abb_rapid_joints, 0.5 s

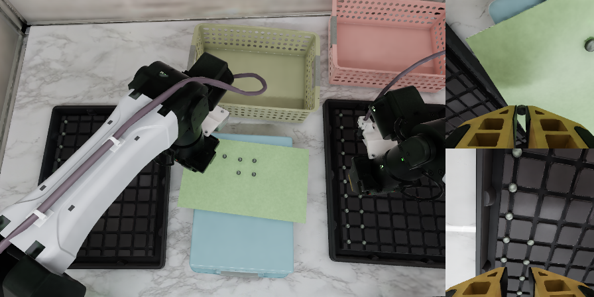R joints 14 91 66 -64 0 7, 268 -243 91, 0 0 -100, 9 -100 0, 18. L joints -33 116 103 -78 0 -1, 318 96 118, -3 1 -100, -54 -84 0, 7. Camera 145 32 694, 32 0 -95, -3 -100 -1
T_ROB_R: MoveAbsJ [14.0,91.2,65.6,-64.2,-0.2,7.2], vmax, fine, tool0;
T_ROB_R: g_MoveTo 18.0;
T_ROB_L: MoveAbsJ [-32.7,116.1,102.9,-78.3,-0.4,-1.4], vmax, fine, tool0;
T_ROB_L: g_MoveTo 7.2;

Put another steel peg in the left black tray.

T_ROB_R: MoveAbsJ [24.3,94.5,80.2,-76.4,-0.2,6.6], vmax, fine, tool0;
T_ROB_R: g_MoveTo 18.1;
T_ROB_L: MoveAbsJ [-21.3,98.4,85.3,-76.8,-1.0,1.2], vmax, fine, tool0;
T_ROB_L: g_MoveTo 2.6;
